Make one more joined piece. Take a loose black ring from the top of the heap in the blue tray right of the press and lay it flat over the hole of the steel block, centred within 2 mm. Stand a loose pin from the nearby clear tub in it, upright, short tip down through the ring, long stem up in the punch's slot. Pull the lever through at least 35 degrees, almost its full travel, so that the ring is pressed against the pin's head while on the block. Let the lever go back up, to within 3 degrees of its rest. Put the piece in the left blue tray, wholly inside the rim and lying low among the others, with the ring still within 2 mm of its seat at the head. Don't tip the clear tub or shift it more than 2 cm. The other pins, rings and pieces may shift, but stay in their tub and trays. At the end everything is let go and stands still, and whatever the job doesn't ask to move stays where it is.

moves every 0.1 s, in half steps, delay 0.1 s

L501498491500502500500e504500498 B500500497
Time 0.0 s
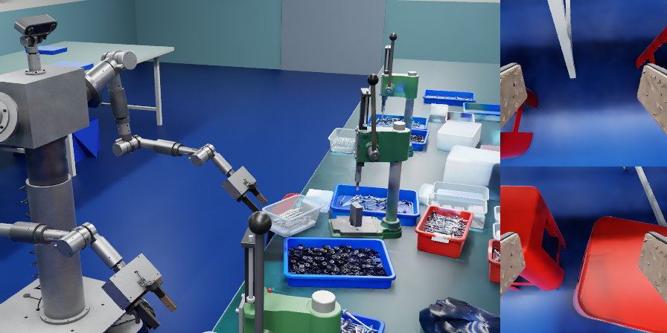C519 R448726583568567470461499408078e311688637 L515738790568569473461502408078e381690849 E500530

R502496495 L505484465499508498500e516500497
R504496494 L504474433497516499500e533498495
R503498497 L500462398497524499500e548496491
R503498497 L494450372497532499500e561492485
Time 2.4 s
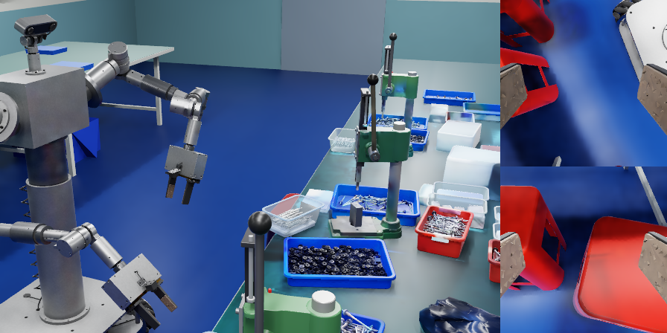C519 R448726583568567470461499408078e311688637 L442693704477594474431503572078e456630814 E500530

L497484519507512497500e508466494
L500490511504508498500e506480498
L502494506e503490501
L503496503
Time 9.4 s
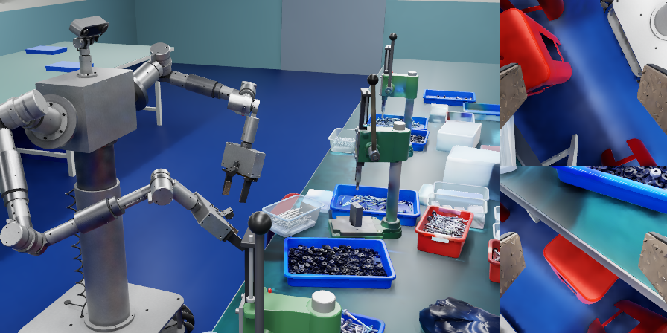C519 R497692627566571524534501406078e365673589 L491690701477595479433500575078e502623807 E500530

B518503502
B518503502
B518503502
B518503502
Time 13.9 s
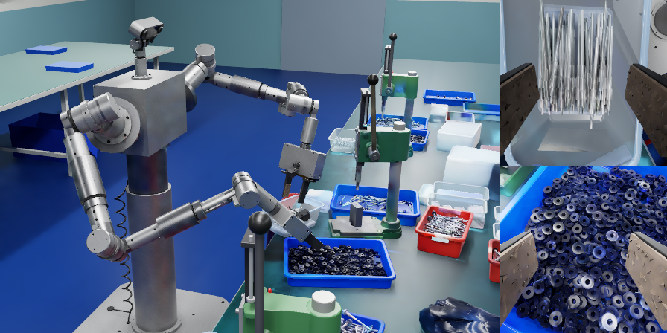C519 R549691625566570527538500407051e418674580 L539691698479595479431500572051e545623804 E500530

R514510518504500488480 L513510521511502488471
R513510521504500488493 L513510519513504487485
R513508519504500488500 L513510519511504488495
R508506512504498492500 L508506512508502491500
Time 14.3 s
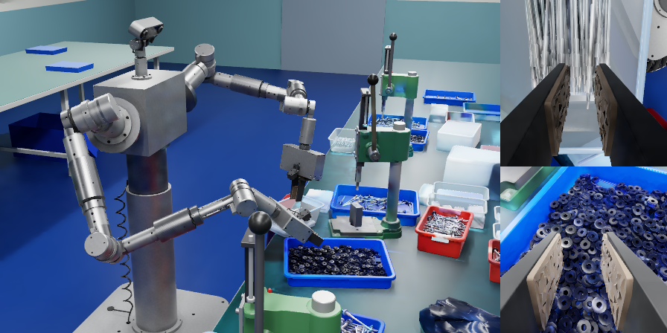C519 R552692629572563529538500407025e415676583 L542693703487598488432500574016e545621803 E500530

R506506513504500494500 L506506511506502492500
R509504514504500492500 L506506511508502491500
R509506514504500492500 L506506513508502491500
R505502509 L504504507505502496500
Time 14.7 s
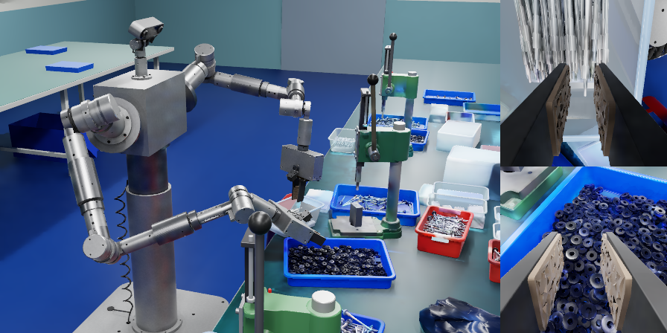C519 R554693632576558531538500408024e413678586 L543694706493600493434500575015e545619801 E500530

R503504510501500496500 L504504507503500497500
R508504510502500493500 L505506509504500494500
R507504508503500495500 L505506509504502494500
R505502509503500495500 L504506507504502494500
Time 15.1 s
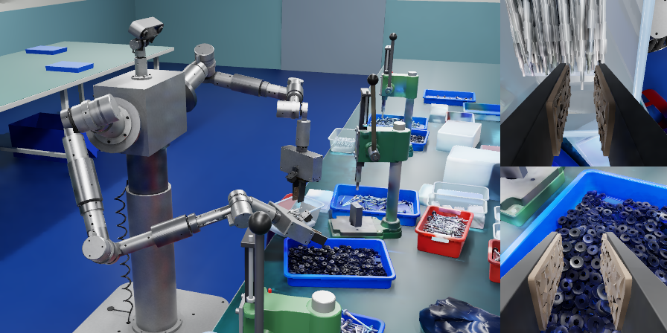C519 R555694634578554532538500408024e412680588 L544695707496600497434500575015e545618800 E500530

R504502507 L504504505
R502506506 L503506503
R504506505501500497500 L503508501
R503506503 L501508502502500499500
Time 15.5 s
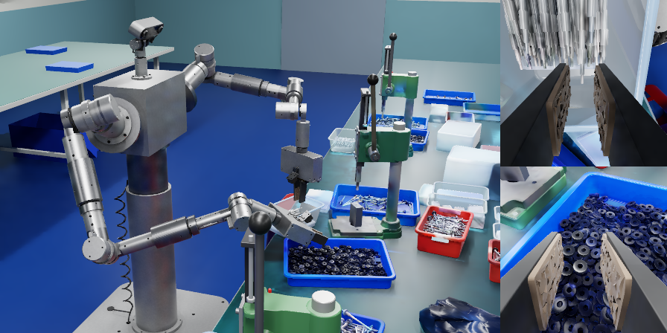C519 R556694635579552532538500407024e411680589 L545696708499600498435500576015e545618800 E500530

R503506503 L501508502
R503504503 L500510500
R503506503499500498500 L502510499
R503506503 L501508502
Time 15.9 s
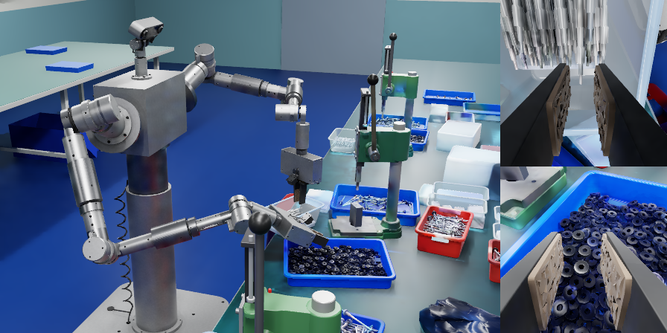C519 R557696635579551533538500407024e411681590 L545698709499600500435500576015e545619800 E500530

R503506503 L501508502
R505504503 L500508500
R505504503 L500508500
R503504501 L500506500
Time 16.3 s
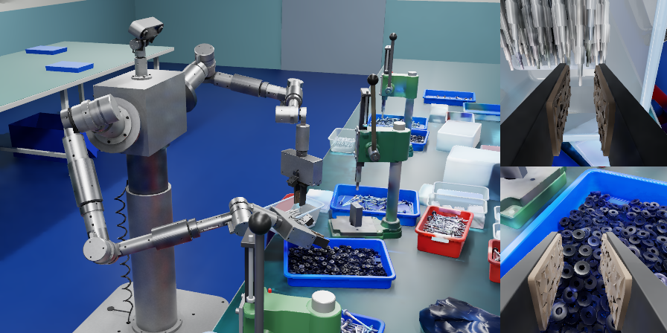C519 R557697636580551533538500407024e411681590 L545699709499600500435500576015e545619800 E500530

R503502501
hold
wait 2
R500504500 L499506498501500497500
R503508501501498497500 L499510498
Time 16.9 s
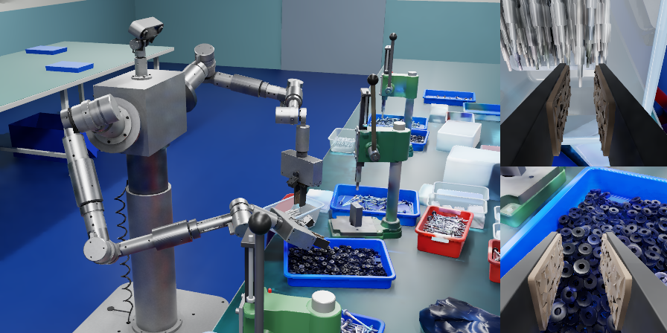C519 R557698636580551532538500407024e411681591 L545700709499600500435500576015e545620799 E500530

R503512503 L496516495
R505514503 L496520495
R505514503 L493514492
R505512503 L490504489
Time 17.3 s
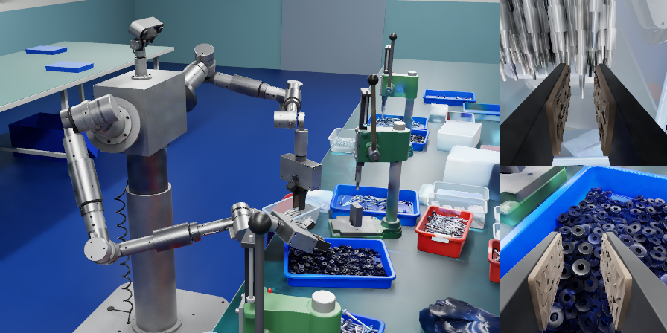C519 R558700636580550533538500408024e411681591 L544703708500600500435500576015e544621798 E500530

R505510503 L487502487
R503512503 L488504489
R503508501 L490506495
R503506501 L493506498
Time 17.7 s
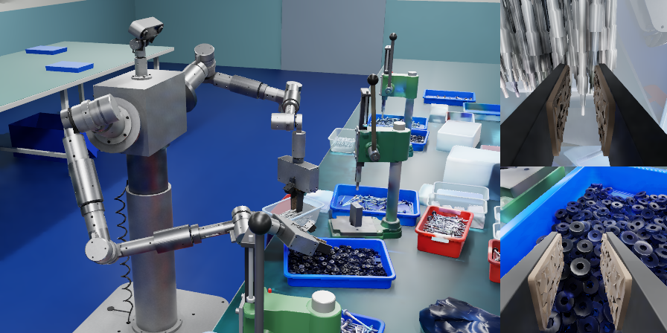C519 R559702637580550533538500408024e411682592 L542704706500600500435500576015e543621796 E500530

L497504499
hold
R500502500500500500495 L498502501500500500495
R500502500500500500495 L498502501500500500495
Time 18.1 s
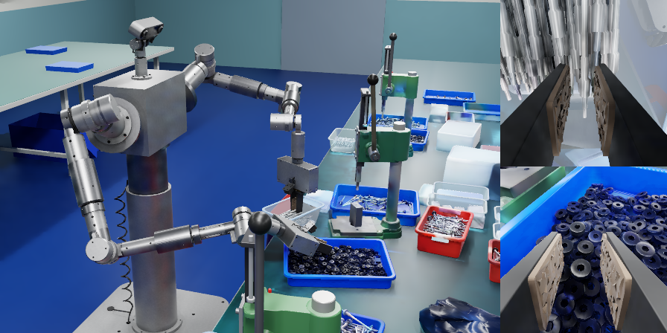C519 R560702637580549533538500408023e411682592 L542704705501600500435501576014e543621796 E500530

R500500500500500500495 L498500501500500500495
R500500500500500500495 L500500500500500500495
R500500500500500500495 L500502500500500500495
R500500500500500500495 L500502500500500500495
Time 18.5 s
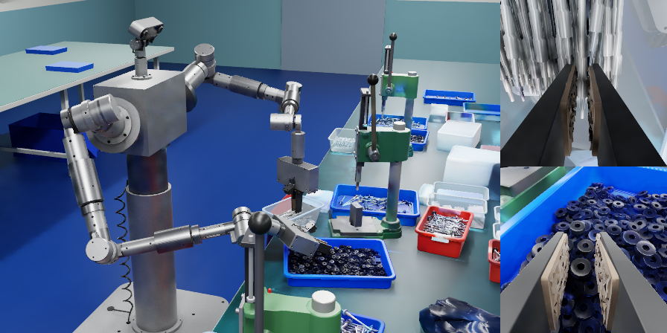C519 R560703637580550533538500408016e411682592 L542704705501600499435501576006e543622796 E500530

R500500500500500500495 L500500500500500500495
R500500500500500500495 L500500500500500500495
R500502500500500500495 L500500500500500500507
R500500500500500500495
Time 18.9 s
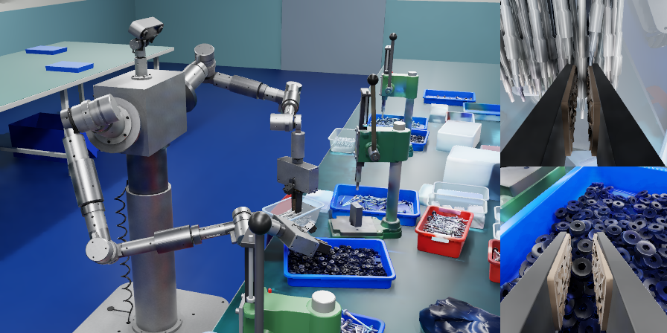C519 R560703637580550533538500408013e411682592 L542704705501600499435501576006e543622796 E500530

R501494497500500500507 L501494502
R501490496 L503488501
R499484496 L502482499
R499480498 L501478497
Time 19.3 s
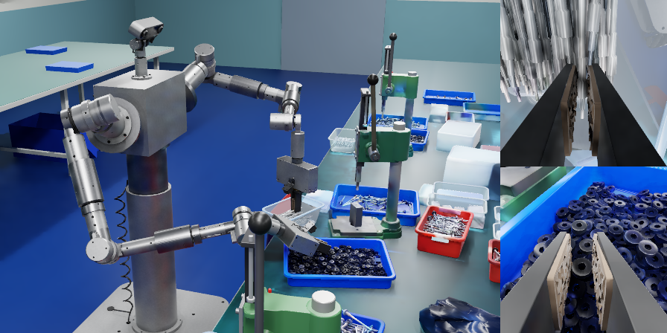C519 R559702637580550534539501408013e411682592 L542703705500600500435500576006e543621796 E500530

R502476499 L501474497
R502474499 L502472499
R500474500 L500474500
R500476500 L500474500
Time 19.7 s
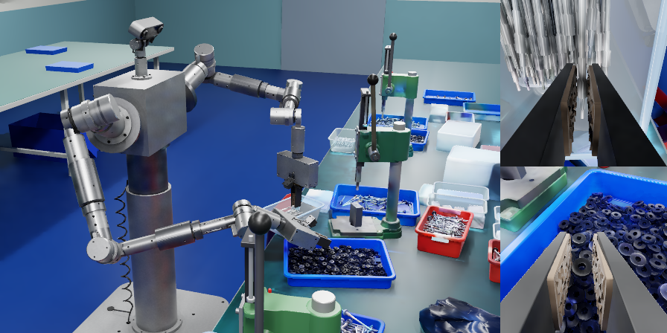C519 R559697637580550534539501408013e412681591 L542699705500600500435500576006e544619796 E500530

R500482500 L502480499
R500486500 L502484499
R500494500 L502492499
hold
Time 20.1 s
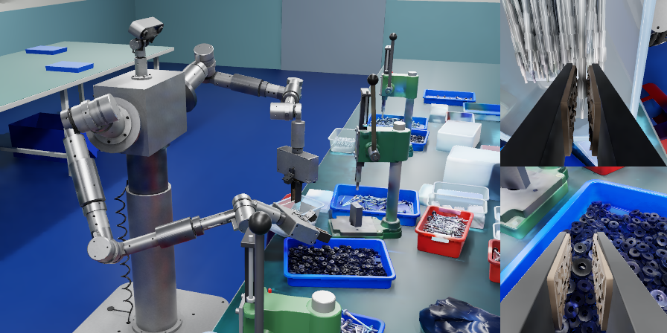C519 R559694637580550534539501408013e413681590 L542695705500600500435500576006e544617796 E500530

hold
hold
R502498508 L503498497496498499500
R502498514 L509496495490496501500
R504494520 L515490493482492502500
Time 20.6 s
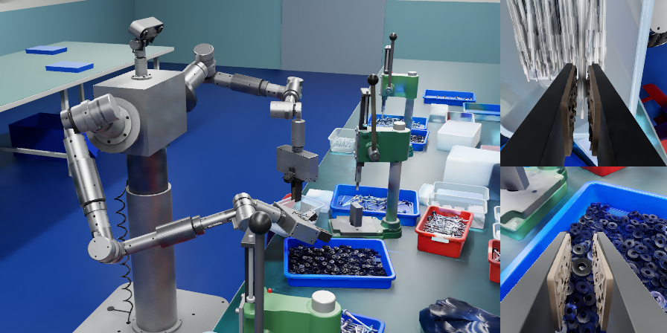C519 R560693637580550533538500408013e414681591 L542694705500600498435501576006e545617798 E500530

R506492523 L517488494476488504500
R508488525 L519488494474488504500
R507490523 L521488493476488504500
R508488525 L522486495476486504500
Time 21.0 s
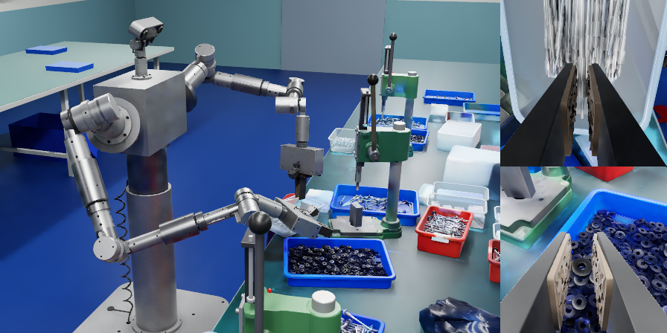C519 R561691641580550533538500407013e417681593 L545691703498598481429512569006e546620808 E500530

R508488525 L522486495476488504500
R507490523 L519488494474488504500
R506490523 L521488493473486502500
R506488523 L522488495475488502500
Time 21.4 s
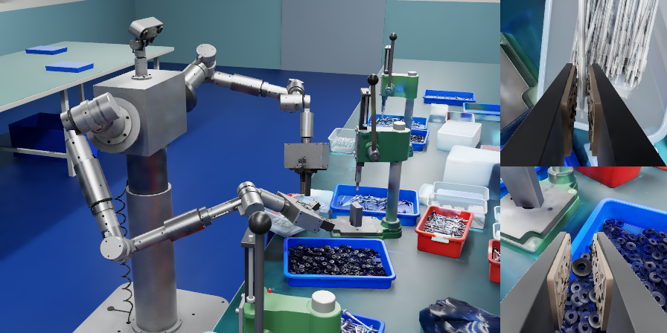C519 R563689646580550533538500408013e420681595 L550688701499593462422523558006e546624820 E500530

R508488525 L520488496476488504500
R508490525500502500500 L522488495474486504500
R507490523 L521492493472486505500
R508490525 L523494493472486505500
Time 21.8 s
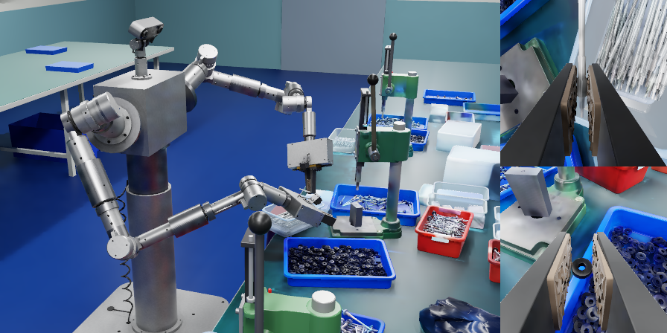C519 R564687651580550532537500407013e423682598 L554685699501583445416531545006e544629831 E500530

R507494523 L522494495472486505500
R508496525 L521492493470486504500
R509496527 L520494491470486504500
R507494527 L521496493472486505500
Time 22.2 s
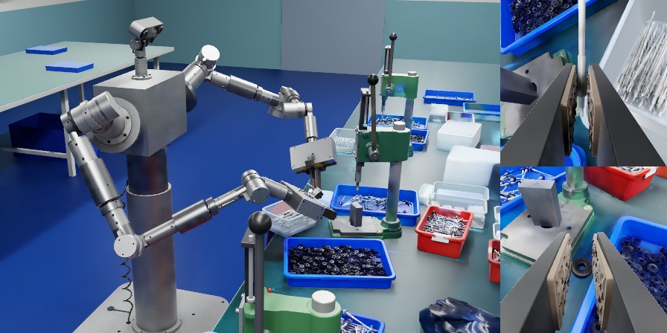C519 R566684656580550532537500407013e426682601 L558683697505569428412537529006e539637841 E500530

R508496525 L521496493472486505500
R509496527 L523496494470486504500
R509496527 L523496494470486504500
R506496525 L523496494472486505500
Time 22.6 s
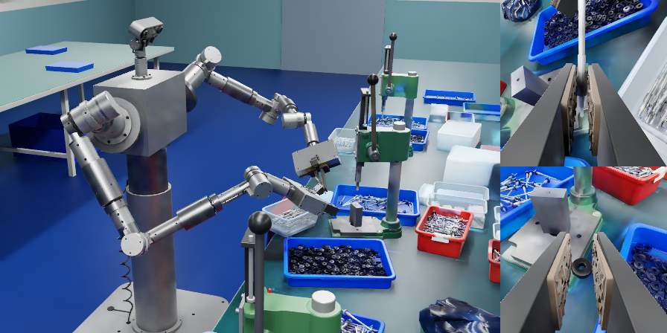C519 R568683662580550532537500407013e429682604 L563681695512551415409539511006e532646848 E500530

R507496527 L521496493470486506500
R509496527 L521496493470486506500
R508496525 L522496495470486506500
R504498513 L510498497484492503500
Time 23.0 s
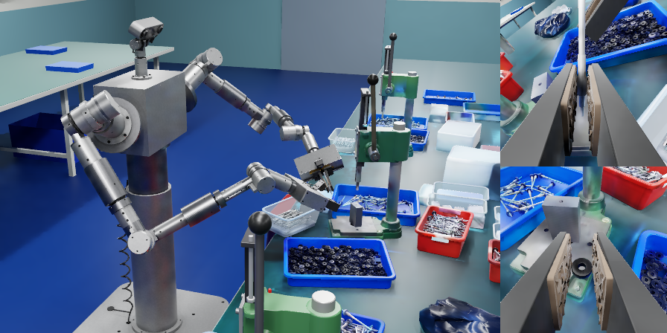C519 R569683667580550532537500407013e432682608 L568679694520532407407536493006e523658850 E500530

R505498515 L510500497484492503500
R506498519 L517494494478488503500
R503496516 L513494496482492502500
R502498514 L511496496484492503500e478522490
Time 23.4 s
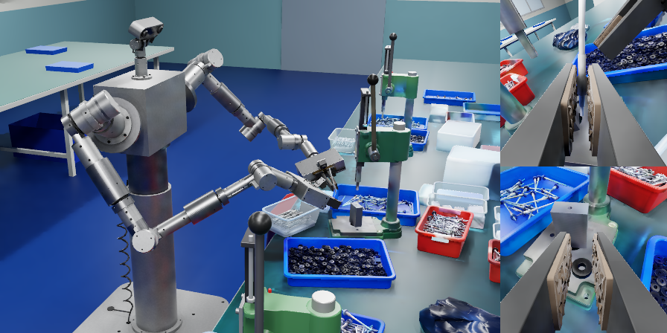C519 R570682670580550533538500407013e434682610 L571678693526519405407532481006e515666848 E500530

R505498515 L513496496482492504500
R506498517 L513496496482492502500
R504498511 L510500497490494501500e479522488
R505498509 L508500498492496501500
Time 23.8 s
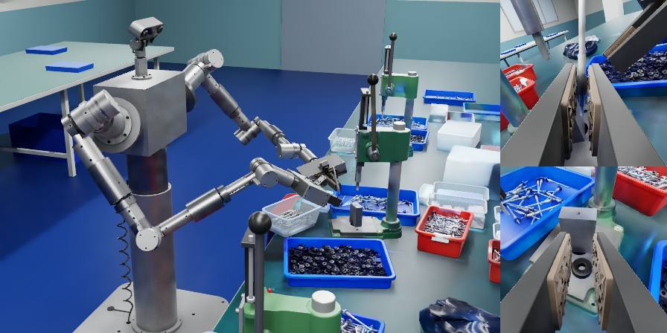C519 R571682673580550533538500407013e436681612 L574677692531508405408527472006e510670846 E500530

R505498509 L510498497490496501500
R506498511 L510498497488494502500
R505500509 L510498497490494501500
R504500507 L508500498492496502500
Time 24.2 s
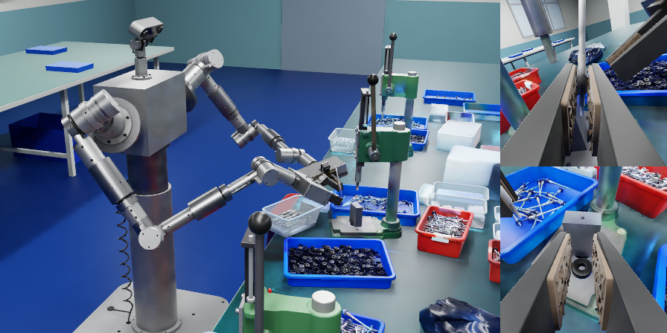C519 R572681675580550532538500407013e437681613 L576677691534501406409525467006e508673844 E500530

R506502504 L506500498
R508502504 L506500498
R508502504 L508500498497500499500
R508502504 L508500498
